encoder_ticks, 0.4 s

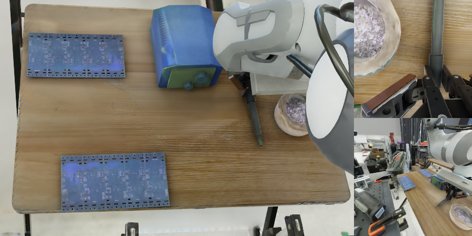R joints -9 55 -1 -92 -1 148 -14, 655 -105 16, -2 -1 -100, -9 100 -1, 18. Camera 151 217 859, 45 -17 -87, -6 -98 17
1948,2678,2042,999,2034,3733,1892,18

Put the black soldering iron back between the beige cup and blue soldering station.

1942,2657,2047,978,2037,3732,1886,59
